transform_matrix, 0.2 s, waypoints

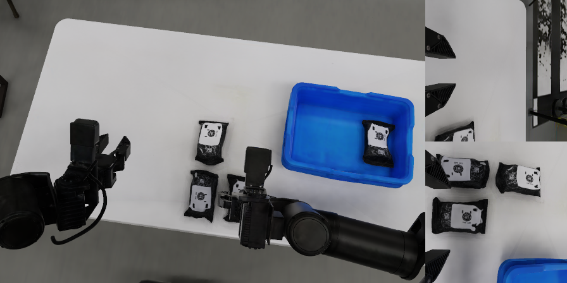R 338 -51 141, 33 1 -94, 4 -100 1, 83. L 411 268 209, 70 1 -71, 1 -100 0, 36. Camera 145 2 1110, 31 5 -95, 14 -99 0
right matrix: 0.942 0.043 0.333 0.338 0.042 -0.999 0.009 -0.051 0.333 0.005 -0.943 0.141; gripper: 0.083
left matrix: 0.713 0.008 0.701 0.411 0.003 -1.000 0.008 0.268 0.701 -0.003 -0.713 0.209; gripper: 0.036

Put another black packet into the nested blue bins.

right matrix: 0.943 0.040 0.332 0.340 0.038 -0.999 0.012 -0.049 0.332 0.002 -0.943 0.130; gripper: 0.084
left matrix: 0.714 0.007 0.700 0.412 0.004 -1.000 0.005 0.268 0.700 -0.001 -0.714 0.209
